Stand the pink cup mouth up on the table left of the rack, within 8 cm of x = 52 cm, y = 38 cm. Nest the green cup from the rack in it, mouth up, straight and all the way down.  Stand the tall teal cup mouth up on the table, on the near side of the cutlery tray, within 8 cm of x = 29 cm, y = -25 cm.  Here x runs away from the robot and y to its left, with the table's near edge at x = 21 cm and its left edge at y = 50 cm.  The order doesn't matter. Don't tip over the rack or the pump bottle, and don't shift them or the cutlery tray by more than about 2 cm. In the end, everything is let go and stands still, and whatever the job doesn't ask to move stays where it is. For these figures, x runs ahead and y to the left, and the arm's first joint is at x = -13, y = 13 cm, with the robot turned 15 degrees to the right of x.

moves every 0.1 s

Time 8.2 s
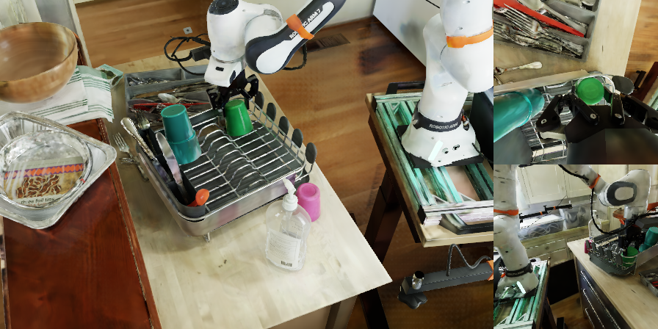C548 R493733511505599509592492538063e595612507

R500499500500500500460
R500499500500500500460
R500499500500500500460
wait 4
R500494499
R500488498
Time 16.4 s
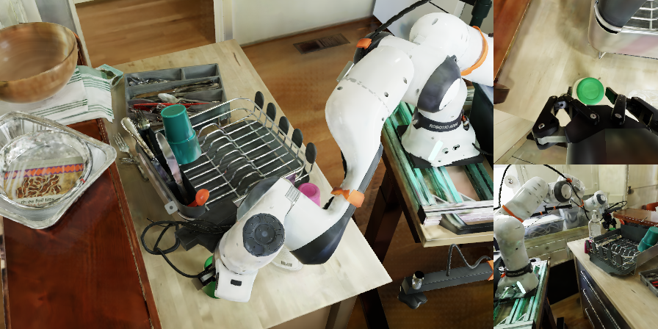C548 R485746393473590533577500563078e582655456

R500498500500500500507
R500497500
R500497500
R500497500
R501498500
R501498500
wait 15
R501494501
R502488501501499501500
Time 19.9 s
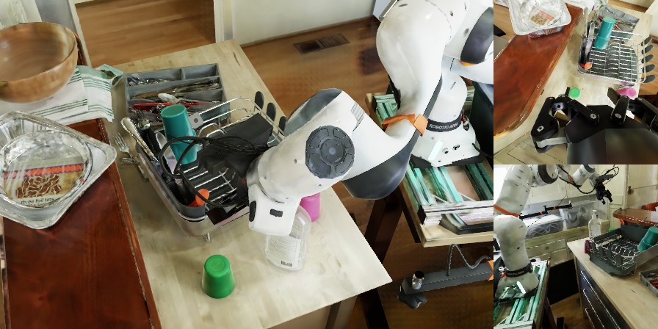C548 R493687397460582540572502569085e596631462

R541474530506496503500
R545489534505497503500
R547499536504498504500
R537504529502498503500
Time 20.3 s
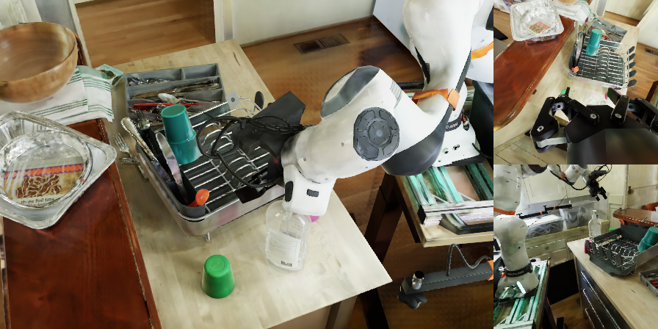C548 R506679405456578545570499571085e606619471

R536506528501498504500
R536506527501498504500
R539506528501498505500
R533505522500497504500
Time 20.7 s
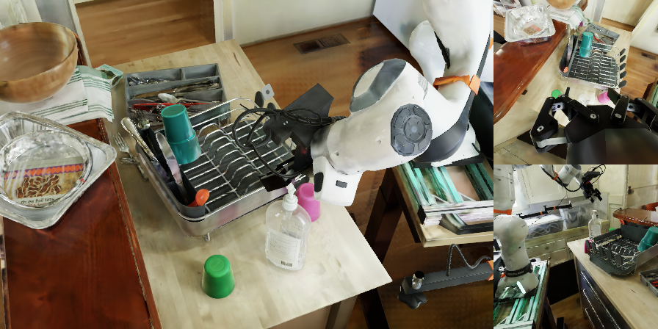C548 R515680412453575547570499571085e612612478

R535504522499497504500
R536503524499497504500
R539503526499497505500
R532503521499497504500
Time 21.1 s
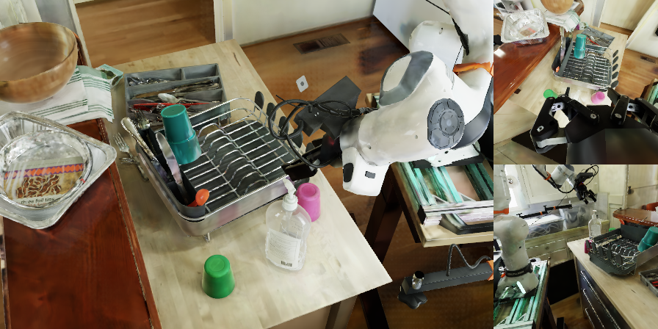C548 R528680419449571548569500573085e620606488

R533504522499497504500
R534504523499498504500
R538504525500498505500
R532503521500498504500
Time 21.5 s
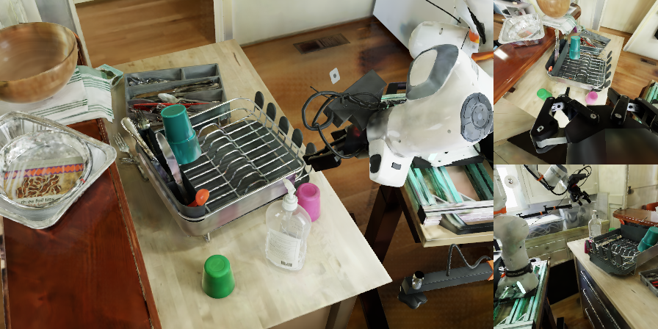C548 R536680425446569548568502574085e625603496

R533507523500498504500
R533510525501498504500
R532512525501499504500
R524524521501499503500
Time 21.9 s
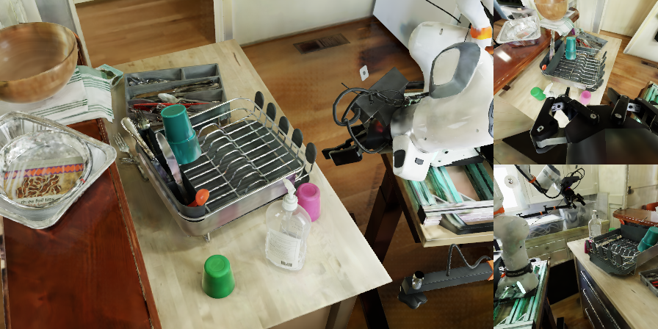C548 R546683431442566548566503575085e630602503

R516534517501500503500
R509540512
R503547506500500502500
R499550502
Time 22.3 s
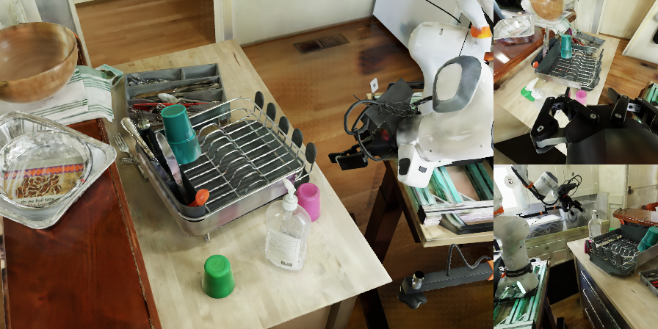C548 R551692437440563550566503575085e632602505

R497553499500500501500
R495545497
R494546496
R493548496500501500500
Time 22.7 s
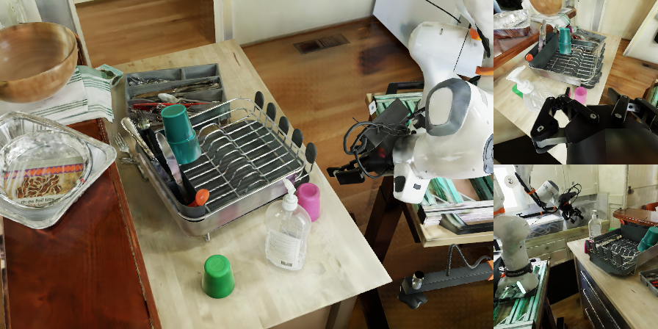C548 R551706438439561550565503576085e629602500

R492552497
R492546497
R493545497
R493541497499501500500
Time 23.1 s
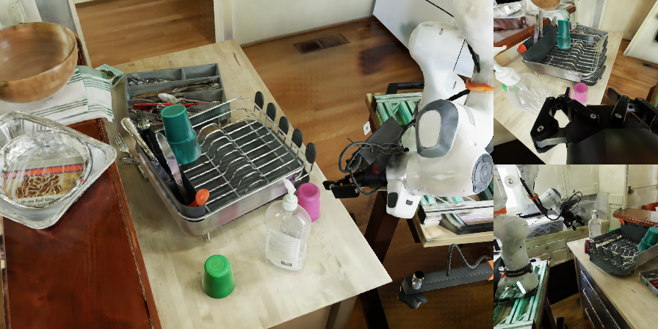C548 R551717439438560551565503576085e626604494

R493539497
R494536497
R494532497499501499500
R494526497
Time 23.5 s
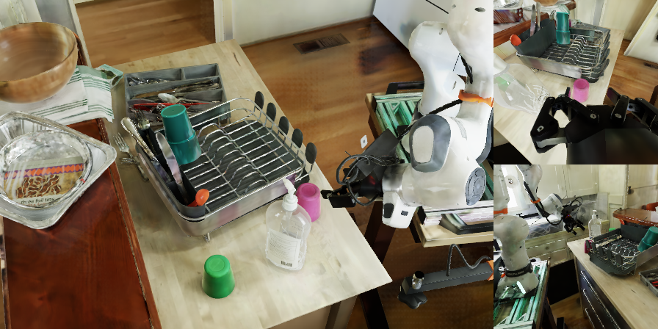C548 R550725440438559552565503576085e623606489

R494523497
R494520496
R494519496499501499500
R494519496
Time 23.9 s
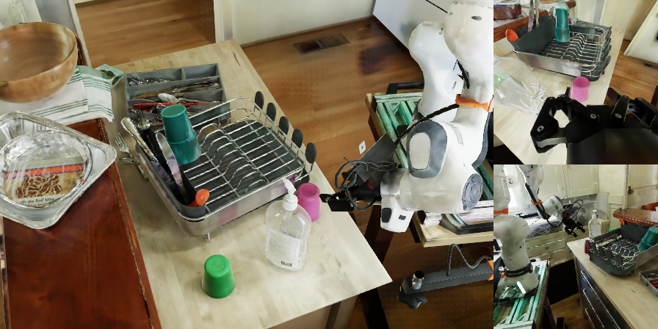C548 R550729440438559552565502576085e622606486

R494519496
R494518496
R494515495
R494513495
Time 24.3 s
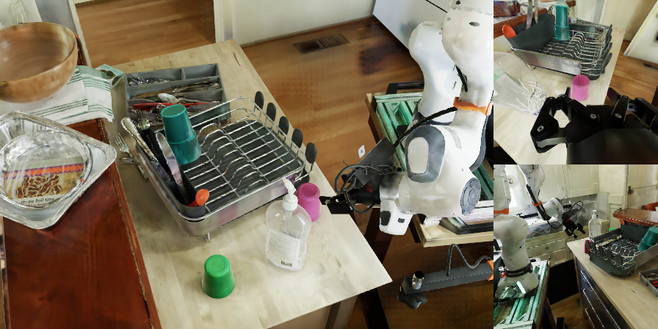C548 R550731440438558552565502576085e621607485

R494511495
R494510495
R494509495
R494509495
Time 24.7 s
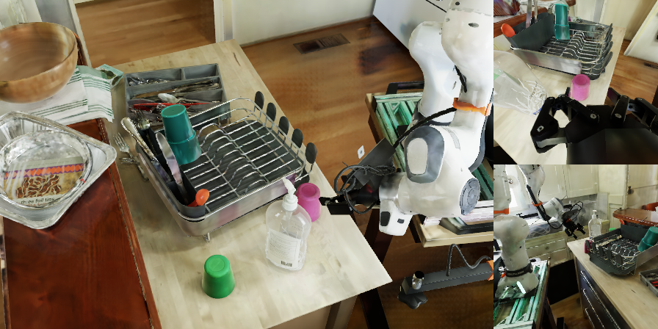C548 R550732440438559552565502576085e621607484

R494508495
R495506496
R497503496
R499501497
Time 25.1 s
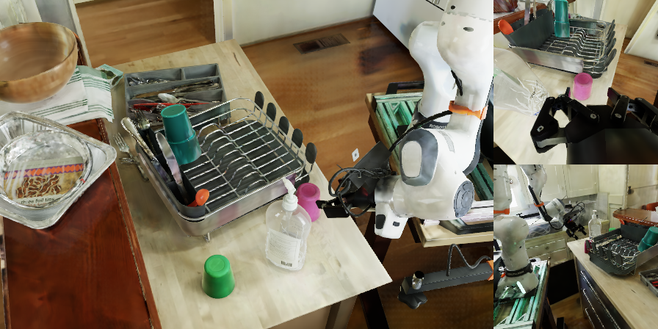C548 R549734439439560552566502575085e619608483

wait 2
R501498501
R501498501
R501498501
R501498501
R501498501
R501498501
R501498501
R499499503502499502500
R497500504503499504500
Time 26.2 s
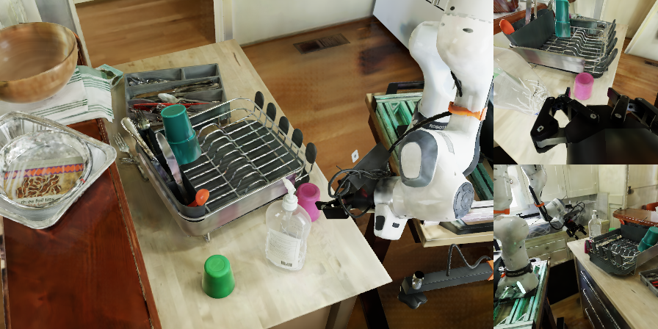C548 R548734439438560552566503575085e619609482

R492503508508497509500
R488506512512496512500
R486510514515495515500
R485513515517494517500
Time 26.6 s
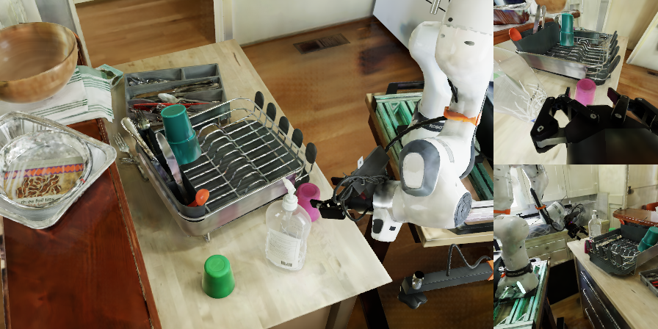C548 R545734441431550553562503578085e618610479

R484517514515495515500
R484521512512496513500
R485522509508498509500
R487519506505500506500
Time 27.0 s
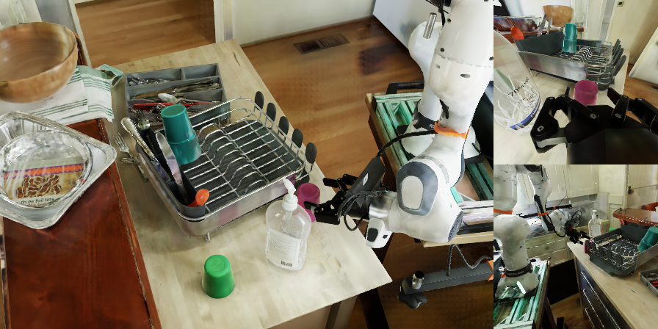C548 R540741446423534554558500582085e614616470

R489516504504500504500
R491510502503501503500
R492509501502501503500
R493508501502501503500
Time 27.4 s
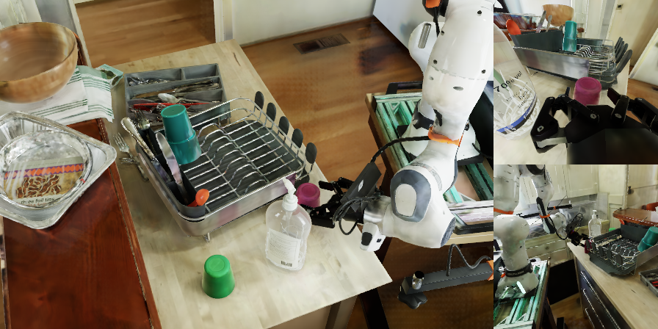C548 R538744447423533555558500582085e612619467

R493508501
R494509502
R495507502
R495507502
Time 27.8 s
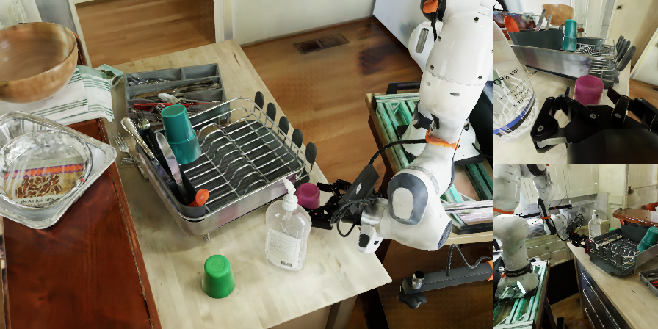C548 R538746447423532555558500582085e611621465

R495507502
R495505501
R496504501
R496503500
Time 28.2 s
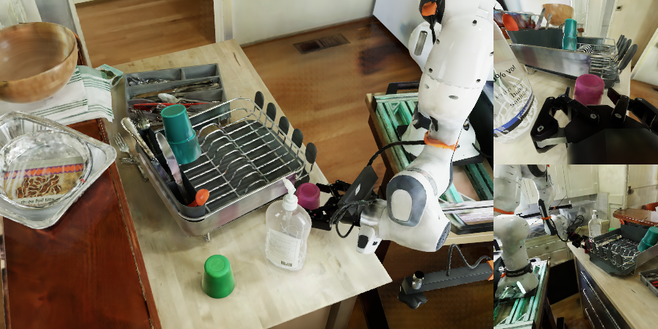C548 R537747447423531555558500581085e611621464

R497502500
R497502500
R497502501
R497502501
R498501501
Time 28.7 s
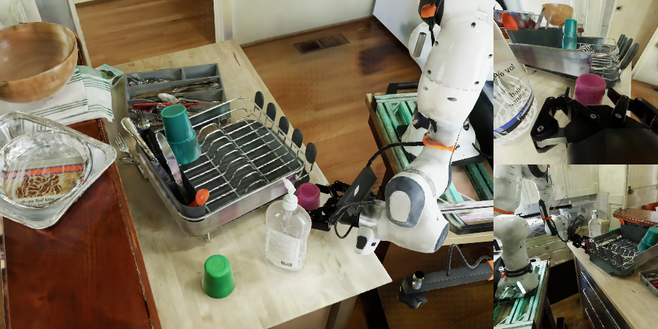C548 R536748448423531555558500581085e610622464

hold
hold
hold
R501498499
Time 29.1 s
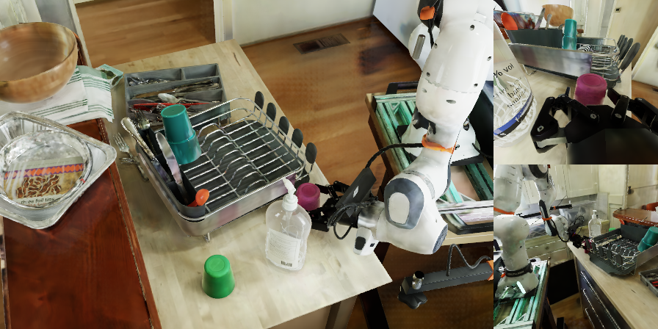C548 R536748447422530556558500581085e610623463

hold
hold
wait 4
R500500501500500499460
R500500501500500499460
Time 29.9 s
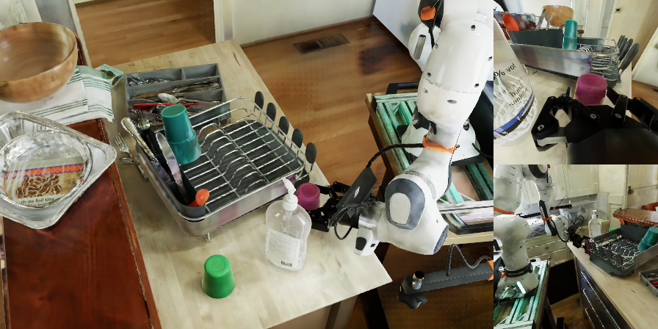C548 R536748447422530556558500581081e610623463

R500500501500500499460
R500500501500500499460
R500500501500500499460
R500500501500500499460
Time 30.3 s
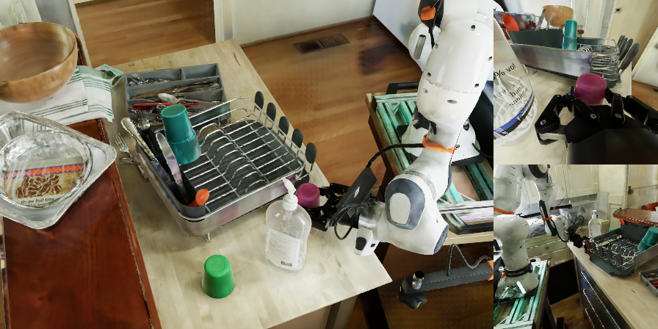C548 R536748447422530556558500581067e610623463

R500500501500500499460
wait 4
R501494500
R501489498
R503475495
R506463493
